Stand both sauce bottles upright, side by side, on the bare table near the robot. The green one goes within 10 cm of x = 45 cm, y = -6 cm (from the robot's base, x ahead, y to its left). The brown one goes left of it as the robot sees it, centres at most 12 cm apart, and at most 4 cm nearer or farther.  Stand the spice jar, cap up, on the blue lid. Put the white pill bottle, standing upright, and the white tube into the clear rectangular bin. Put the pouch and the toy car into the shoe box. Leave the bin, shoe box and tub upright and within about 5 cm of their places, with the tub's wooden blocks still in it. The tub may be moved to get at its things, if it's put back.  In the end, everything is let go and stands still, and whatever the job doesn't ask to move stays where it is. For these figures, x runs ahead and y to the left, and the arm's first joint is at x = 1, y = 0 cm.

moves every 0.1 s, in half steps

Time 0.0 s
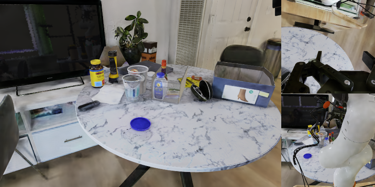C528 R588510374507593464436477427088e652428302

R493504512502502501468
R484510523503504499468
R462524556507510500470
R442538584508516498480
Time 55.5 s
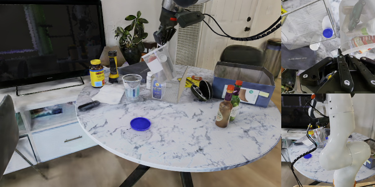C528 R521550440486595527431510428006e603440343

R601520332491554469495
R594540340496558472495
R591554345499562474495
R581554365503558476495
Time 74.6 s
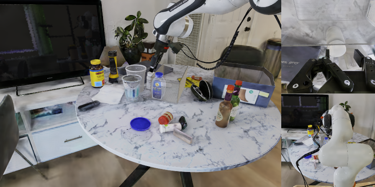C528 R515590486473596509462498407057e593496381

R488554521507496504500
R487546522507496504500
R486532524506496506500
R487520522506496506500
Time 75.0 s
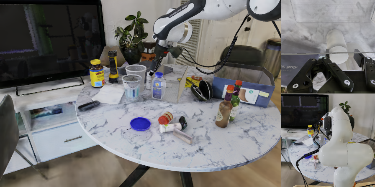C528 R515595486472596509462498407057e593500382

R486518520506496506500
R489512519507496504500
R488508521507498504500
R488506521507498504500
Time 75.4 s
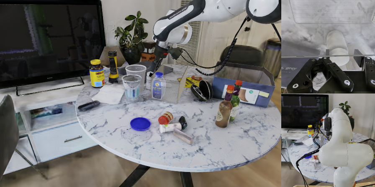C528 R515597486472596509463498407057e593501382

R488504521507498504500
R489498519507498504500
R488490516504498505500
R491484511
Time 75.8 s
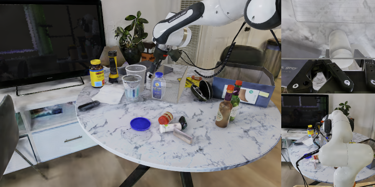C528 R514598488471595511464500407057e593505382

R494486506
R496490500
R499496495
R501502491
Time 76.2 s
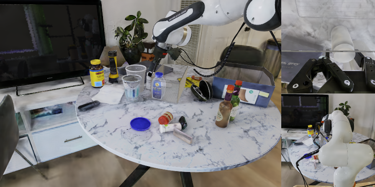C528 R513596490470595512464501407057e593506382

R503504490
R504502493
R503502495
R502500497
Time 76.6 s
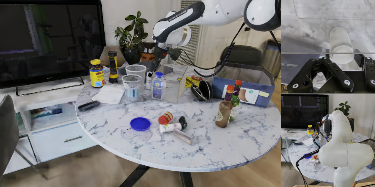C528 R513597489470595511464500407057e593506382

hold
hold
hold
R501498498500500500460
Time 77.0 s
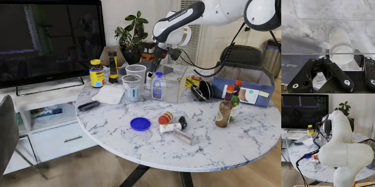C528 R513597489470595511464499407056e593506382

R501498498500500500460
R501498498500500500460
R501498498500500500460
R501498498500502500460
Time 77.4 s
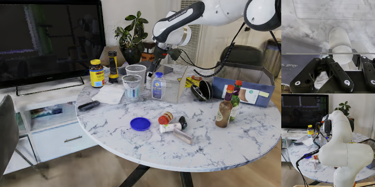C528 R513597489470595511464499407046e593506382

R501498498500502500460
hold
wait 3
R500484500
R499470502
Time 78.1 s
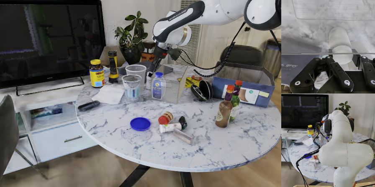C528 R513596489470595511464499407046e593505382

R496448502
R496430502
R497408501
R499394497
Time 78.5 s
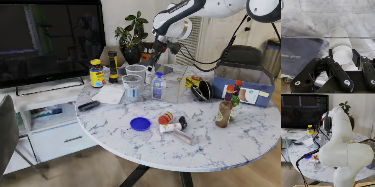C528 R512587490468594512464500407046e593499382

R502366492
R506344490496502495490
R518350490496502495490
R530364492497504493490
